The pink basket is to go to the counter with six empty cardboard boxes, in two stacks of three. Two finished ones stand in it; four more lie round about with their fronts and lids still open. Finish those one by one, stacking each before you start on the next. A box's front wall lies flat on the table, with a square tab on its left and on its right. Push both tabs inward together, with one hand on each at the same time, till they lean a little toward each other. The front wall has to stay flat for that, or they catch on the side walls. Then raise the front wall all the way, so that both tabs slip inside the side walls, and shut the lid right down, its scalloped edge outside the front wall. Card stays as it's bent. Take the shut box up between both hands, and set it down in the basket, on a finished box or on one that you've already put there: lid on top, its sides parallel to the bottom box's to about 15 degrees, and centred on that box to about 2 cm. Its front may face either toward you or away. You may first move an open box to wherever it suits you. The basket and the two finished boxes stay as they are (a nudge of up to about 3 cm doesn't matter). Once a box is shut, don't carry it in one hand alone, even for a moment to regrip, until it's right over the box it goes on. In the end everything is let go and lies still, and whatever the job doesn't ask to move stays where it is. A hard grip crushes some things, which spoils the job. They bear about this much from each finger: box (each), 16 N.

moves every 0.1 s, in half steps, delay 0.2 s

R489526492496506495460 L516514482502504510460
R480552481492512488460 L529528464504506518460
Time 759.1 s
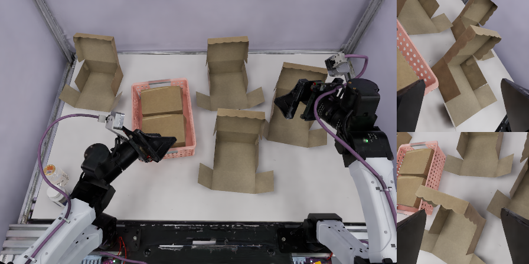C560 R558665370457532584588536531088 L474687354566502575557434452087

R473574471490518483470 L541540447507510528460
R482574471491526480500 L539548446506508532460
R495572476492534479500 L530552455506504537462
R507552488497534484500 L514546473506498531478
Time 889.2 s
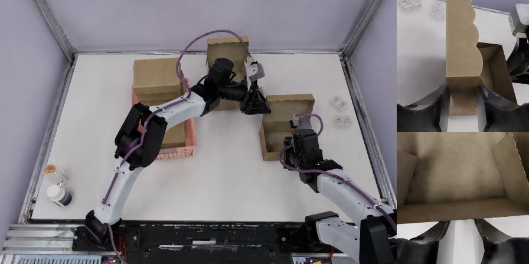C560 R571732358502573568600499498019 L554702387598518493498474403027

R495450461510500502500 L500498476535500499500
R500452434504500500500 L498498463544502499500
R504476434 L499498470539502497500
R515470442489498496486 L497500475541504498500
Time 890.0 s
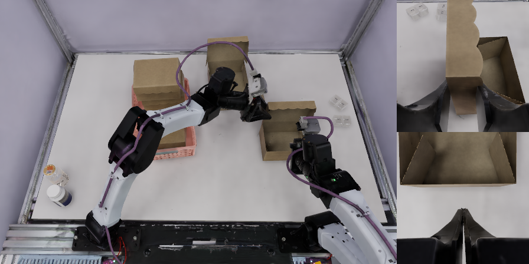C560 R571716351497565576600501503001 L554702382598520499499502400027

R510454480489482496500 L495502476536502496500
R507448486490474498500 L497504475539504497500
R503450488488468497500 L495508476542502496500
R504460489488474499500 L495506476536502496500
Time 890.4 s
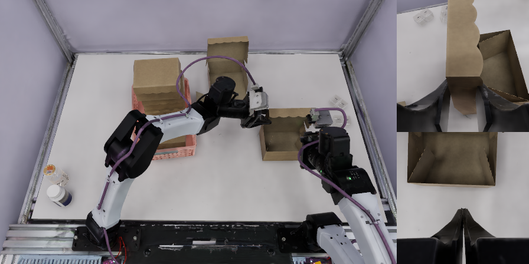C560 R574705350493564576600501508001 L554703378598520503499520402027

R500460504491468500500 L494508474540502496500
R495470513491460500500 L495510476543502497500
R496482529491458500500 L493514472547502496500
R495492540494460501500 L494512474545502496500
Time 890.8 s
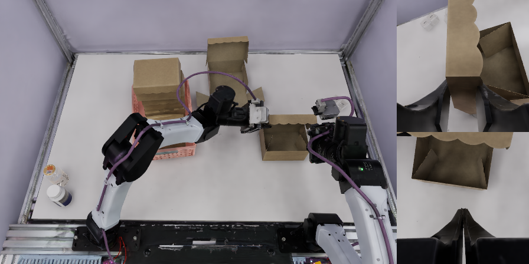C560 R576696351486566574598500518001 L554705375598518506498538408027

R486504535496462502500 L494512478539502497500
R485502520499472503500 L494506487525502497500
R490494520503478501500 L494504487519502498500
R491490522507480501500 L494502487516502497500
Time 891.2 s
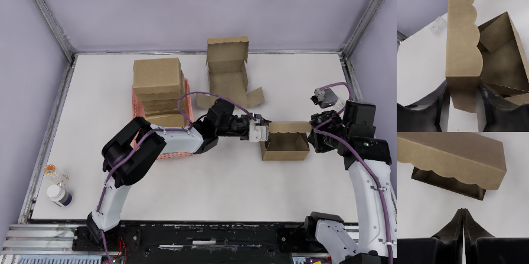C560 R577696357475570567594502533001 L554708372598517509498557418027

R494488525507482501500 L494504487516504497500
R496494524505484502500 L494502487516504497500
R496496524503486501500 L494502487514504496500
R496492524505486502500 L494502487514504496500
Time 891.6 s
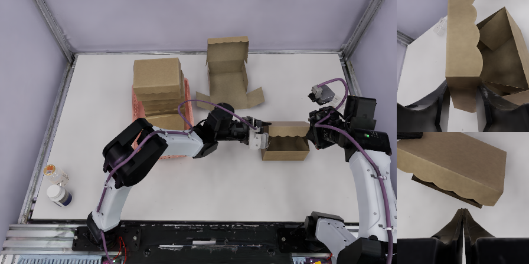C560 R577697360470570565591502541001 L554709371598516510497564423027

R494490525505486502500 L495502489514502496500
R495492518504490503500 L496500491511502495500
R494492512504492503500 L496498491506502495500
R494492507504494503500 L497496493505504496500
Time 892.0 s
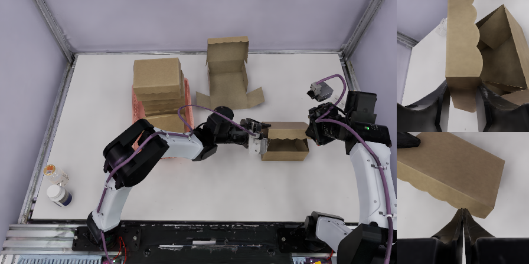C560 R577697363466570563589502546001 L554710370598516511497569428027

R495492504 L497496495502504495500
R495492504 L497496495502504495500
R495492504 L497496495
R495494504 L497496495
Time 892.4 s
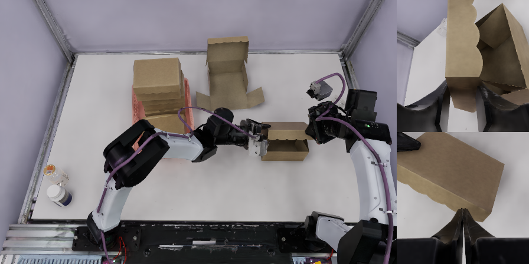C560 R577697363465570563588502547001 L554710369598516511497570429027

R496498502 L498494496
L499494498
L500494500
L500494500
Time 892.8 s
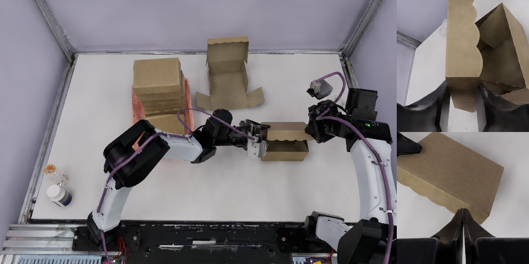C560 R576696364464569563588502548001 L553710369598515511498571429027

L501494497
L501494497
L502494499
L502494499
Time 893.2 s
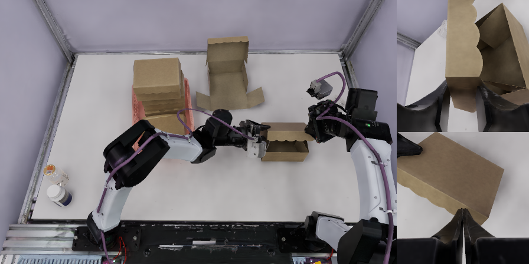C560 R576696364463569563587502548001 L553710369598514511497571429027

L502496499
L503496501
L501496502
L501496502
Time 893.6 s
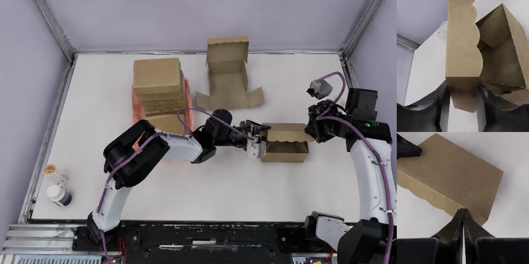C560 R576696364463569563587502548001 L553710368599514510497570429027

L501496502
L501496502
L500496504
L500496504
L501498502
hold
L501498502500500500517
L501498502500498500517
L501500502500498500514
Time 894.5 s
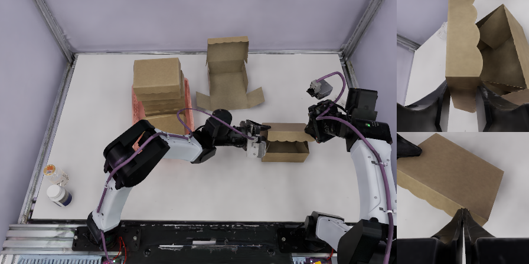C560 R576696364463569563587502548001 L553710368599514510497570429028

hold
hold
L499502503
L499502503
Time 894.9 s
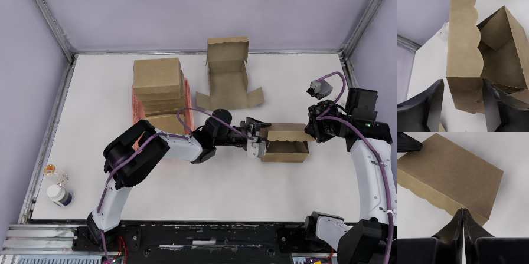C560 R576696364463568563587502548001 L553710368599513510498571429043

R501506506 L469498504
R502510513 L438494505
R503514516 L417492502
R506526526 L424474503491494495500
R507536534 L446456499486492489500
R505558524 L472462491476488487500
R503576507 L484480485468484489500
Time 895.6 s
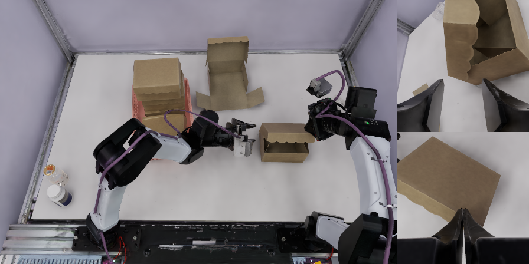C560 R577697367463568563587502548001 L542714371597517514499567426043

R502590486 L489494490462478489500
R501588479 L492496493460474490500
R501580484 L496496491459472488500
R501574488505502497500 L498494492459472488500
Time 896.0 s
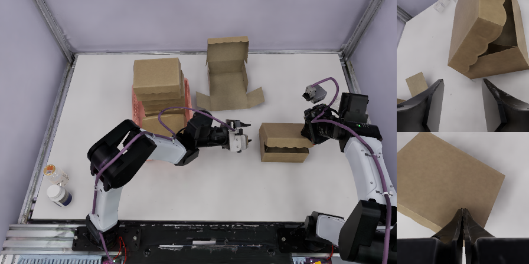C560 R577708367463570561587504548001 L539714370597516520508555417043

R503560496507502497500 L497494495459470488500
R505552502505502497500 L498494496459470488500
R505534506505500497500 L498498496457470489500
R505536502 L498502496457470489500
